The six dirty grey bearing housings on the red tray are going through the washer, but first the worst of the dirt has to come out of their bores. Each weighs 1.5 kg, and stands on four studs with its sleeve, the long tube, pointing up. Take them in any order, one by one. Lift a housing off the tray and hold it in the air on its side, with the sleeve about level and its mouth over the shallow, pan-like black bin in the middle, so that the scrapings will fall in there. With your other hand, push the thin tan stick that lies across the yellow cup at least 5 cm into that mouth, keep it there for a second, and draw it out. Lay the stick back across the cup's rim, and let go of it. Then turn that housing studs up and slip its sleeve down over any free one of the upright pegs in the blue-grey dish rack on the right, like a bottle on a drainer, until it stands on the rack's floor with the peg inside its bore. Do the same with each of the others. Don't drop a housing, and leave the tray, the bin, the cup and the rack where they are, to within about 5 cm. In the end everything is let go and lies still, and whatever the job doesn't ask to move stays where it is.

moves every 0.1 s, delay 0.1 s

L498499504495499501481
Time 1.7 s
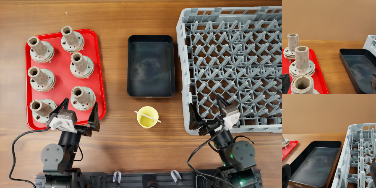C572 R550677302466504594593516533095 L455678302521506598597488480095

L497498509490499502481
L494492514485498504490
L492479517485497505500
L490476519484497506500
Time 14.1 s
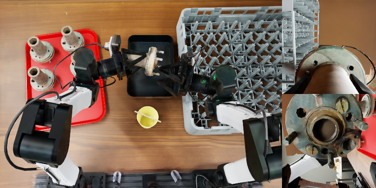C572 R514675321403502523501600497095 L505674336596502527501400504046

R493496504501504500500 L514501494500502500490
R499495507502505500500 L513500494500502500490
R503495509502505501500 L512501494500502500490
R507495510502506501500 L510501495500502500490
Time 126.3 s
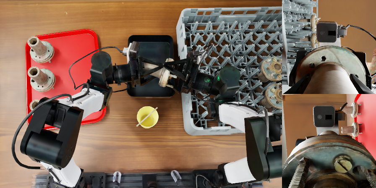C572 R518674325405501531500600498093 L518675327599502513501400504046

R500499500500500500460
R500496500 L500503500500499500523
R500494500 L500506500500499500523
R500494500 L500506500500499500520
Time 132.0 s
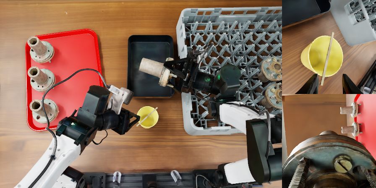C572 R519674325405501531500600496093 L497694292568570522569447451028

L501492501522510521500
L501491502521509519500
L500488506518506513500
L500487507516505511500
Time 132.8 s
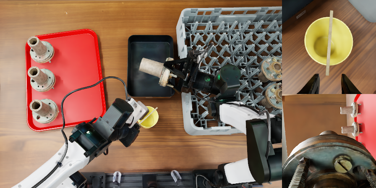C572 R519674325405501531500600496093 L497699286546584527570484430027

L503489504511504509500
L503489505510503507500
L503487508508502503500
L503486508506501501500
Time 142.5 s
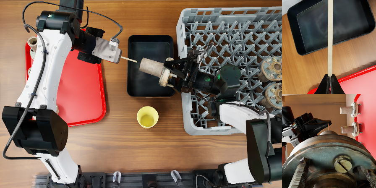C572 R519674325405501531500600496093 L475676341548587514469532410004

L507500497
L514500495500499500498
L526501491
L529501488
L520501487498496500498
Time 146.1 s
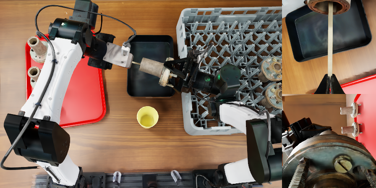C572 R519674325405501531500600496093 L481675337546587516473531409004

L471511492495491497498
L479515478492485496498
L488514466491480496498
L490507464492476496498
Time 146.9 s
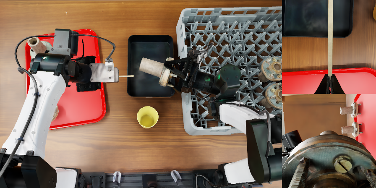C572 R519674325405501531500600496093 L471682321544587522506522403004

L514515473492478496498
L513513475492482496498
L514512476492481496498
L517515476492480496498
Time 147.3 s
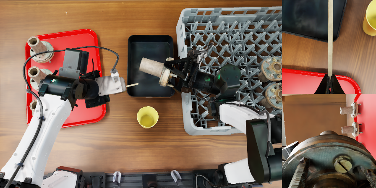C572 R519674325405501531500600496093 L476686312543587526523517404004

L519516473492481496498
L519516473492479497498
L520517473492478497498
L521518472491478497498
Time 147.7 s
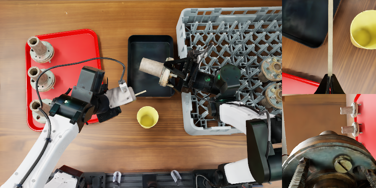C572 R519674325405501531500600496093 L484690302543586528538512408004

L511514483493482498498
L509512486494482499498
L510512487495483499498
L512512485495485499498
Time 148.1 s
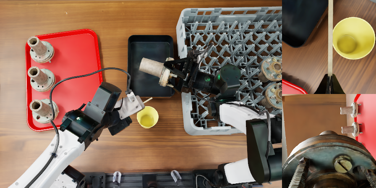C572 R519674325405501531500600496093 L491694294542586530551505414004

L508511488496486500498
L506509492497487500498
L503507495498489501498
L502507497498491501498
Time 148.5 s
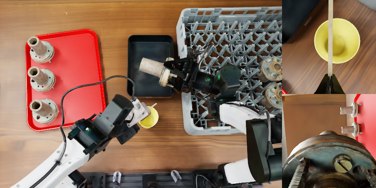C572 R519674325405501531500600496093 L495696289541586530559501419004

L502506498498492501498
L502506497499493501498
L503506497499494501498
L502506497499494501498
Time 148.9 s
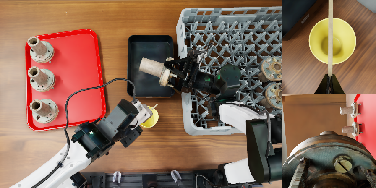C572 R519674325405501531500600496093 L497697287540586531563499423004

L502505498499495501498
L500505500500496502498
L499504502500497502498
L498504502500498502498
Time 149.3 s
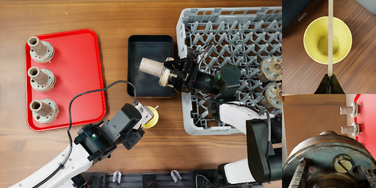C572 R519674325405501531500600496093 L498698286539586532566497425004

L498504502
L498504502
L498503502
L499503502
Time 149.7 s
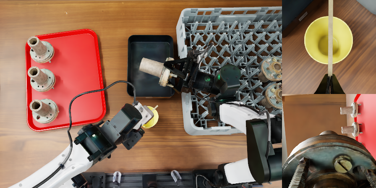C572 R519674325405501531500600496093 L498698286539586532567498426004

L499503502
L499503501
L500502500
hold
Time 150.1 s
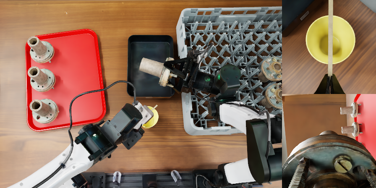C572 R519674325405501531500600496093 L497699286537587532567499426004

hold
hold
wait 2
L501505501499500501498
L501510501498500503498
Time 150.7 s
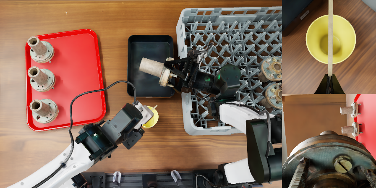C572 R519674325405501531500600496093 L497699286537587532567499426004

L501511501497500503498
L501509500498500503498
L501507501498500502498
L501506501
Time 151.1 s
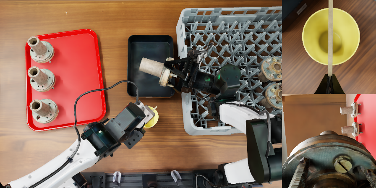C572 R519674325405501531500600496093 L497703286533590529567499426004

L502507502498500502498
L501507502498500503498
L501506502498500502498
L502500503
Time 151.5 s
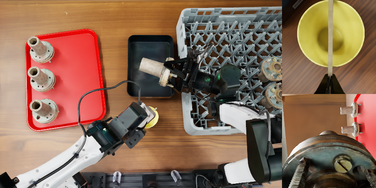C572 R519674325405501531500600496093 L497706286530592526567499426004

L503496503
L503496503
L503496503
L503496503
L502496503
L502496503
L502496502
L502497501
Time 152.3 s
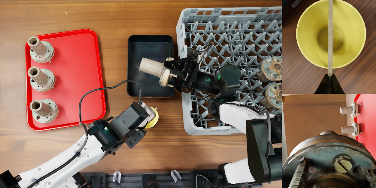C572 R519674325405501531500600496093 L497706286530592526567499426004

hold
hold
hold
hold
L500500500500500500520
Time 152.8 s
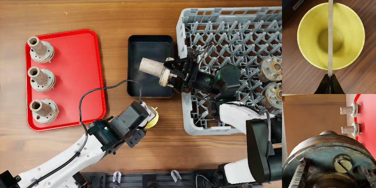C572 R519674325405501531500600496093 L498706287530591527567499426004

L500500500500500500520
L500500500500500500513
hold
hold
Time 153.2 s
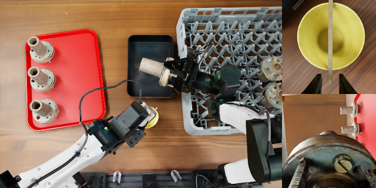C572 R519674325405501531500600496093 L498706287531591527567499426022

hold
L497492497
L494484494
R505500501502502495490 L484474495500496500540
R509500502504503491490 L478466498502492498540
R509495502509503492490 L483474502503492497533
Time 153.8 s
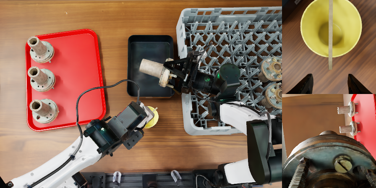C572 R519677325405506531503599489093 L495701284528593525568499426052

R512482504519503489490 L477479508503487498515
R514478504520501486490 L467484510502482500508
R512478501520499487490 L469485510502483500500
R511477502523497486490 L468482512503482499500
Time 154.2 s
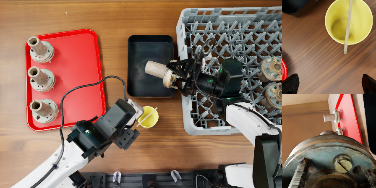C572 R524680326410520538516598487093 L487695286526592529576499435075

R511476501522495484490 L464482512503481500500
R508475499520493487490 L468485510503483500500
R507472499522491487490 L466485510503483500500
R507470499521490486490 L461487510502481500500
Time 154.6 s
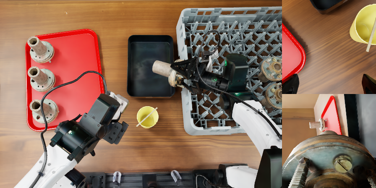C572 R530682328417535543535593492093 L478690289521591535586500449076

R504469497519489489490 L464488508502483500500
R505468498519488489490 L464489508503483500500
R506468499518487488490 L461490508503482500500
R503468498516487492490 L467493505502485501500
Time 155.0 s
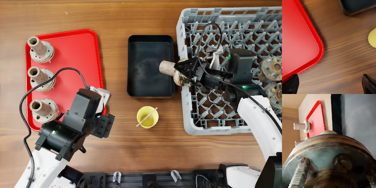C572 R535682328425550543554584497093 L466686293514590540594500467076

R504468499516486491490 L466494504502485501500
R505469499514486490490 L462495505501483501500
R501471499513486494490 L467495503501486501500
R503474502512486493490 L467496503501487501500
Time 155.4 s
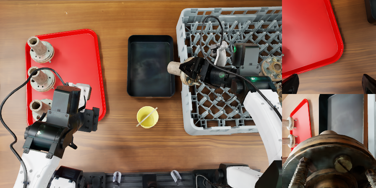C572 R541681328434562542570572503093 L455685295506590544599500487076

R505477501509486492490 L463498504501486500500
R503481501508486494490 L468499503501487500500
R505485504507486494490 L468499504502487500500
R507489505504486492490 L465499506502486500500
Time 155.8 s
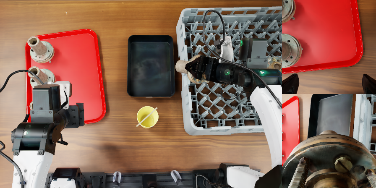C572 R546677329443570542580558512093 L443684297497589545600501505076

R505491503503487494490 L467501505501487500500
R507492505503487493490 L467501506501487500500
R510492505502487492490 L464500507501486499500
R507493505502488494490 L468500506501488499500
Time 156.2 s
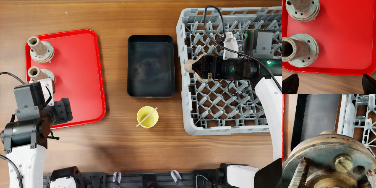C572 R553677330453579538588544518093 L431684299489589545598501522076

R511495506501487493490 L467500506502487499500
R514496505500486491490 L464500506502486499500
R510497504499487494490 L469500505501487500500
R515499506499487492490 L476500503501490499500
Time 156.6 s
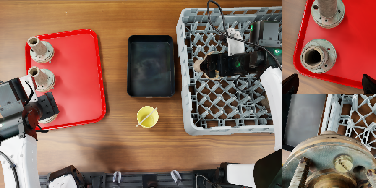C572 R560677331463586534592530525093 L419685301482588544593501538076

R520500506497486490490 L479500503501491499500
R527502505496484487490 L484499502501492499500
R532504506495483485490 L492500501501495499500
R535505506494482484490 L496500500501497500500
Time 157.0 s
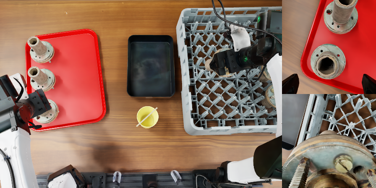C572 R569676333474592528593516534093 L413685302479588542590500544076

R536507505493481484490 L497500500
R537508504492481484490 L497500499
R536509502491481485490 L498500499
R526508499491485490490 L498500499
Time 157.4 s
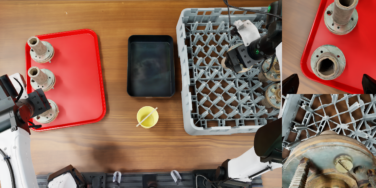C572 R582677337488597521588500548093 L413685302479588543589500545076

R522508497491486491490
R519508496491488493490
R517507495491488494490
R517508495491490494490
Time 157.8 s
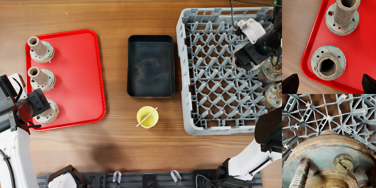C572 R590678339496599516581493558093 L413684302478588543589499546076

R514508493491492495490
R512508492491494496490
R511508491491494497490
R511507491491495497490
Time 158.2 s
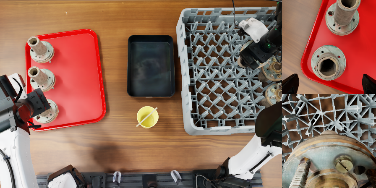C572 R594678340501599514576491564093 L412684302478588543589499546076

R511507491491495496490
R511507491491495496490
R509508490492496497490
R506508489492497498490
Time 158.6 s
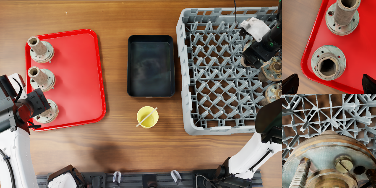C572 R596678341503599512573489567093 L412684302478588543589499546076

R504507488492499499490
R503507489492499499490
R503507489493499499490
R503507489493499499490
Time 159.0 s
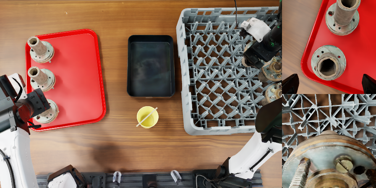C572 R597678341504599512572489568093 L412684302478588543589499546076

R502507490494500499490
R502506493495500500490
R502504496497500500490
R501502498
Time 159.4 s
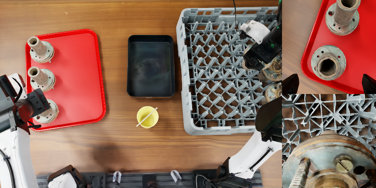C572 R597680338504600507572493569093 L412684302478588543589499546076

hold
hold
hold
hold
hold
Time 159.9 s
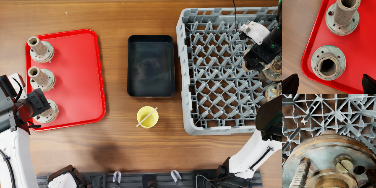C572 R598680338504600506572494569093 L412684302478588543589499546076

hold
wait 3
R498504498499501500490 L499508500
R498508497498501500490 L498515501
R497513496496501501490 L497530500
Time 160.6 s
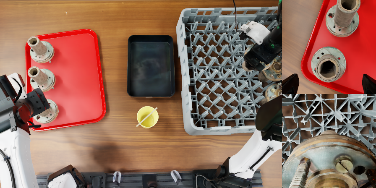C572 R598680338504600506572493569093 L412685303477587544588499547076

R497518496495501502490 L497540500
R497519496494501502490 L499534498497501498500
R497523497493501502490 L500537497495501497500
R498526497492501502490 L500539500497501498500
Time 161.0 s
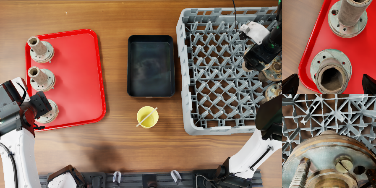C572 R598681338503600505572494569093 L410694303476586545588500548076

R498527496493501502490 L501546501496502498500
R497527496493501502490 L503549498495502497500
R497531495494501501490 L503540498495502497500
R497538493494501501490 L503533497495502497500
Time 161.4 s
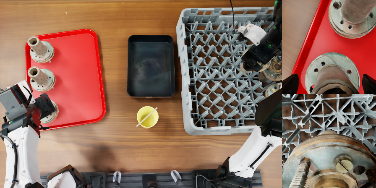C572 R598685339503600502572497569093 L409706305475586545588500548076

R497546492494501501490 L503521497496501498500
R497552492493501502490 L504514497497501498500
R497557492491501502490 L504509497497501498500
R497561493490501503490 L503508497498501499500
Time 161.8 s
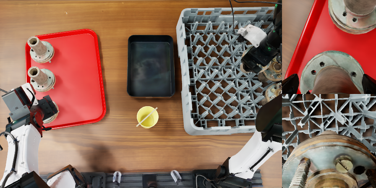C572 R598685338504600506572493569093 L409710305476586544588500548076

R497562493489501503490 L503508497497501499500
R497565493488501503490 L503508497497502498500
R497568494487501504490 L503506498498501499500
R497571494487501504490 L502504499
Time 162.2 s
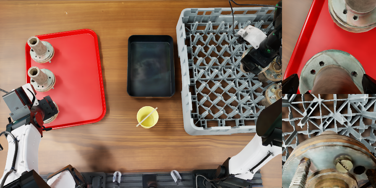C572 R597685338505599509572490569093 L409711304477587543588500548076

R497571494486501504490 L502503499
R498571494486501504490 L501501500
R498571494485501504490
R498571494485501504490
